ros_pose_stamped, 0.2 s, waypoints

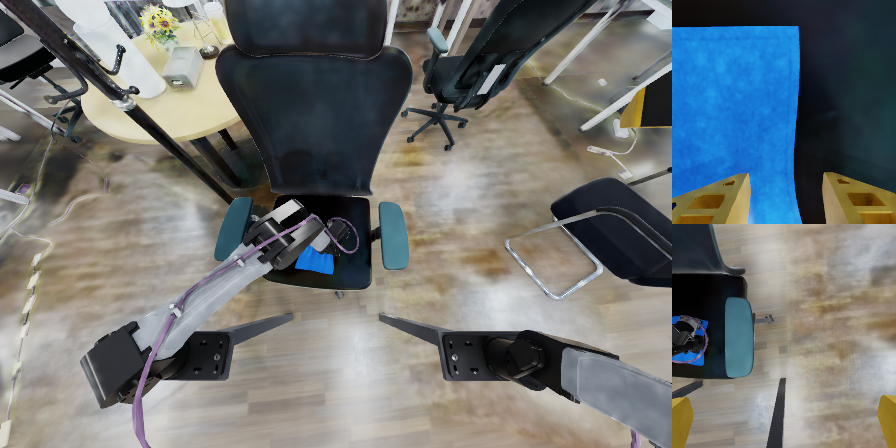R 270 -356 713, 45 0 -89, -2 -100 -2, 93. L 324 16 25, 21 -14 -97, -27 -96 8, 33. Camera 97 0 848, 38 0 -93, 0 -100 0
right_pose: {position: {x: 0.2704, y: -0.3560, z: 0.7133}, orientation: {x: -0.972, y: 0.012, z: -0.233, w: 0.005}}
right_gripper: {position: 0.0930}
left_pose: {position: {x: 0.3237, y: 0.0162, z: 0.0249}, orientation: {x: 0.983, y: -0.133, z: 0.112, w: 0.055}}
left_gripper: {position: 0.0331}

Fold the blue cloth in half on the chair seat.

right_pose: {position: {x: 0.2704, y: -0.3560, z: 0.7134}, orientation: {x: -0.972, y: 0.012, z: -0.234, w: 0.005}}
left_pose: {position: {x: 0.3251, y: 0.0147, z: 0.0274}, orientation: {x: 0.983, y: -0.133, z: 0.116, w: 0.058}}
left_gripper: {position: 0.0335}
